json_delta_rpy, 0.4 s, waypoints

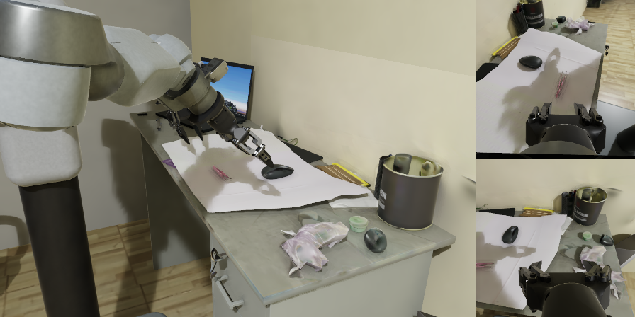R 429 -234 177, 66 10 -74, 15 -99 0, 89. L 408 193 90, 24 -64 -73, -94 -33 -2, 51. Camera 57 -1000 516, 36 86 -37, 92 -39 -1

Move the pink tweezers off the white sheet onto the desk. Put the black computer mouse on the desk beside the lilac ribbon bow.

{"right": {"position": {"x": 60.8, "y": 125.9, "z": -38.2}, "rotation": {"roll": -0.9, "pitch": 5.8, "yaw": -2.7}}, "left": {"position": {"x": 37.0, "y": -35.1, "z": -0.8}, "rotation": {"roll": 2.4, "pitch": 2.2, "yaw": -13.1}, "grip": 0.56}}
